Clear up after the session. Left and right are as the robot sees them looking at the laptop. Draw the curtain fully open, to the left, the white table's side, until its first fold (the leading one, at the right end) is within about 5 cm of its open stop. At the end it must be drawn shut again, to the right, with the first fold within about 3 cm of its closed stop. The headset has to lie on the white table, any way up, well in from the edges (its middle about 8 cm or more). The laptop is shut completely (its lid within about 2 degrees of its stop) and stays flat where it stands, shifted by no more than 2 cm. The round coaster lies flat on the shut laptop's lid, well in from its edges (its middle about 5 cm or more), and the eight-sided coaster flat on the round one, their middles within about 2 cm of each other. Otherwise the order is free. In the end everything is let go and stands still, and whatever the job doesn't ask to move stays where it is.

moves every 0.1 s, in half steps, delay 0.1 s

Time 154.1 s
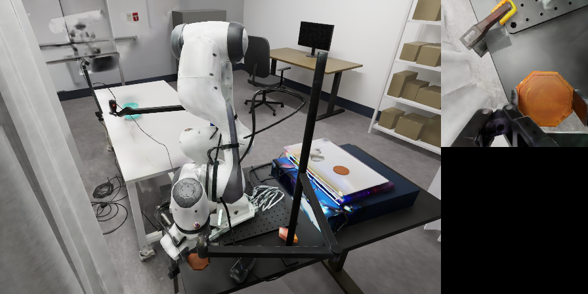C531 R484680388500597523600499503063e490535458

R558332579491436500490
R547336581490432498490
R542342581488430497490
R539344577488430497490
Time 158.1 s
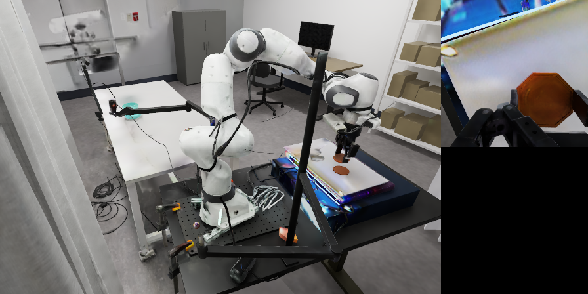C531 R627657491496600502493498600063e516550497

R515508505495506502490
R505506498493506501490
R501506494493508501490
R499506493492508503490
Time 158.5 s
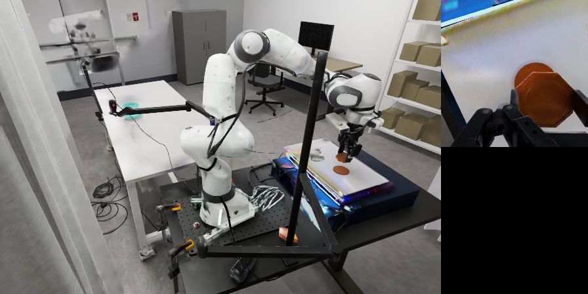C531 R630657493496600503493497600063e519551497

R500506491492508503490
R499506493493506501490
R499504493495504502490
R498502495
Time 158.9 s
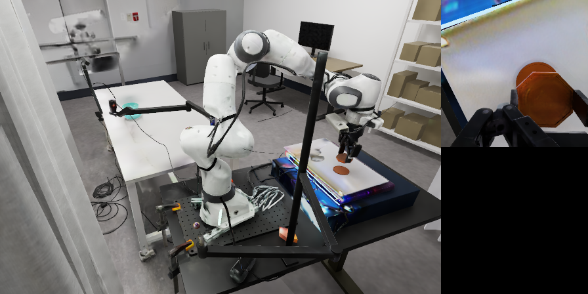C531 R630658493496600501496499600063e520551498

hold
hold
R498496499
hold
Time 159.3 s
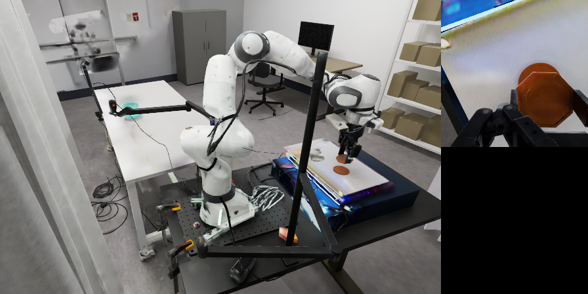C531 R630658492495600499497501600063e520552499

hold
hold
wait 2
R497522501499498511490
R498546504499496522490
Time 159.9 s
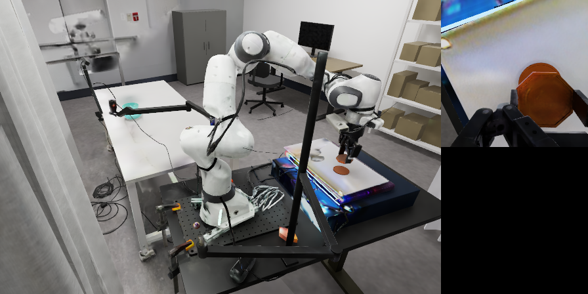C531 R630658492494600500497500600063e521553499

R504562502498496523490
R510570498498496519490
R512564497498496510490
R510554502497496505490
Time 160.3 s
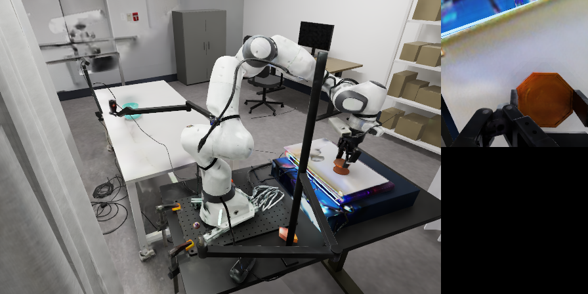C531 R628665492484599500497500600063e527556500

R509538504
R507528508
R508518506
R508512506
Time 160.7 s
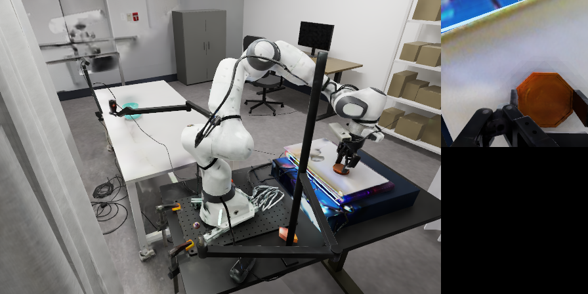C531 R629671492482598498497502600063e530560502

R507508503
R506506505
R506506505
R506506505
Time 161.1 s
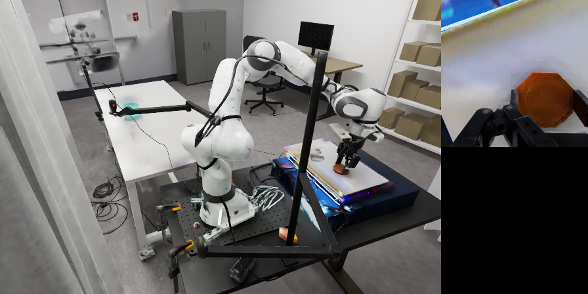C531 R629671492482598498496502600063e530560503

R505506504
R504506502
R502504501
hold
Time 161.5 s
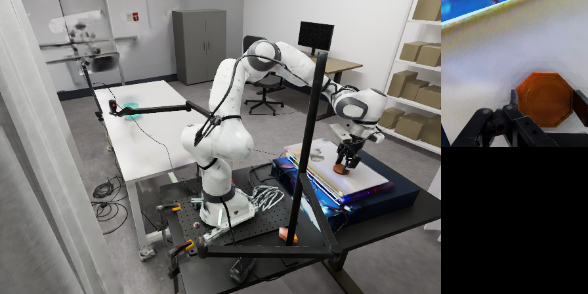C531 R630672493482598499495500600063e531561503

hold
R500498500501500498525
R500498500501500498525
R500498500501500498525
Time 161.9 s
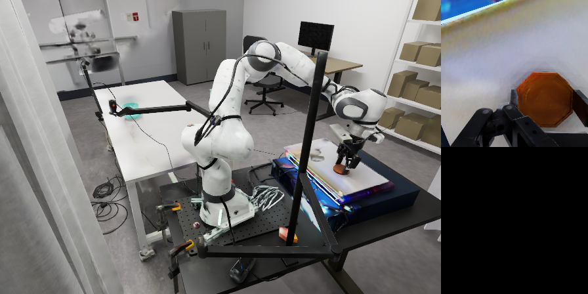C531 R630672493482598499495501600066e531561503

R498498499501500498518
R496470498501500498509
R495442497
R488404497
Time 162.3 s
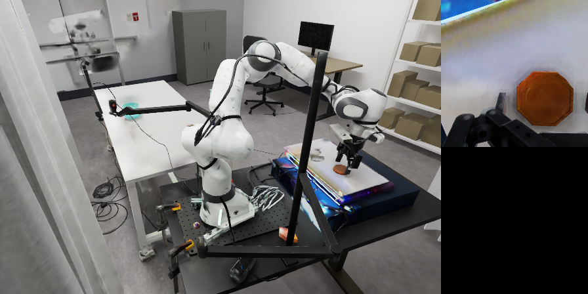C531 R630671493483598499495501600087e530561503

R479376497
R474376499
R472388498
R474416499
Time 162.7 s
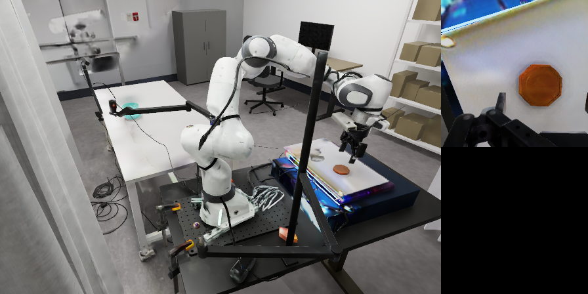C531 R631656492484599499493500600087e526556501

R475440497498504504500
R478466496497504505500
R479480497496504505500
R482488496494504504500
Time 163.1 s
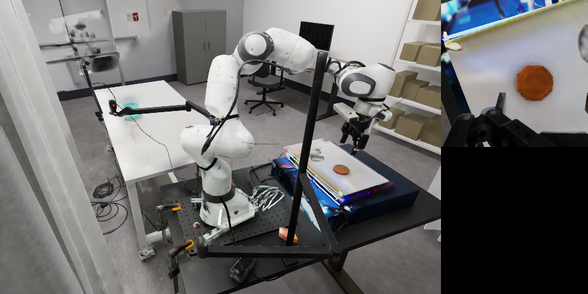C531 R629648492484599501493498600087e524552497

R485490495495504502500
R485490495495504502500
R485490495495504502500
R486492498
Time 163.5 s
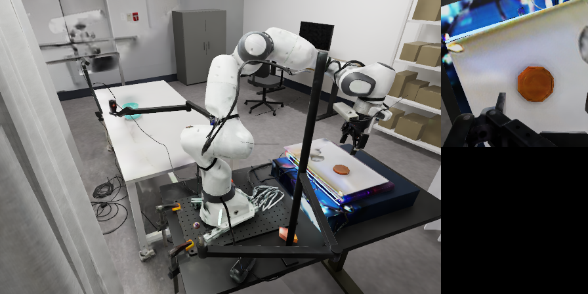C531 R629647492483599499494499600087e524552497

R489494499
R492498498
R495502497
R496504498
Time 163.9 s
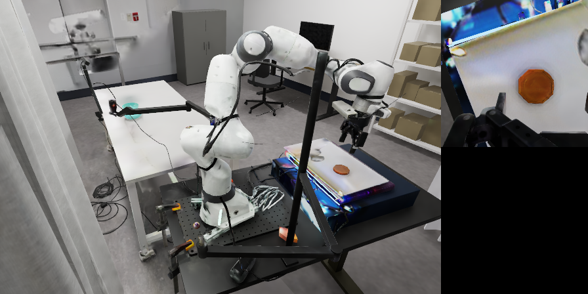C531 R628646492483599498495501600087e523551496

R498504499
hold
hold
hold
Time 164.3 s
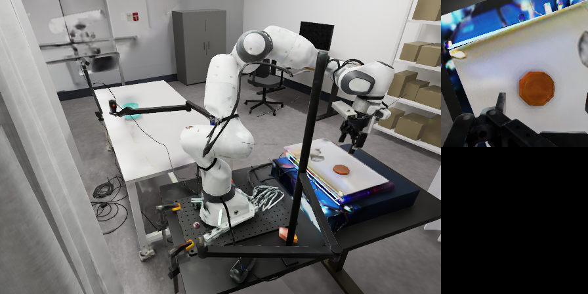C531 R627646492482598499495500600087e523551496

hold
hold
hold
hold
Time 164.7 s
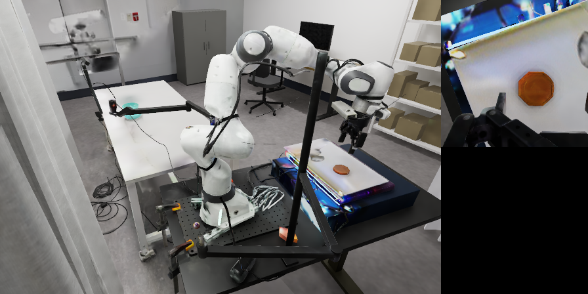C531 R627646492482598499495500600087e522551496

hold
hold
hold
hold
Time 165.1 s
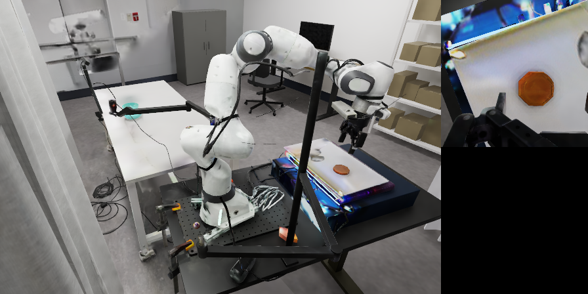C531 R627646492482598499495500600087e522551496

hold
hold
hold
hold
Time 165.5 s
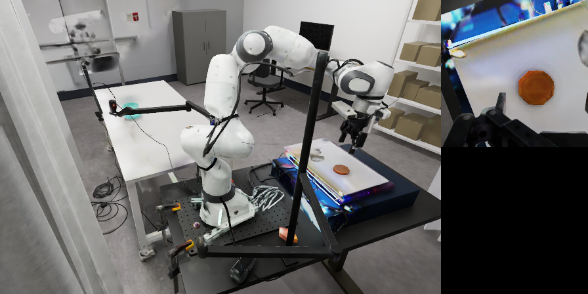C531 R627646492483598499495500600087e522551496

done
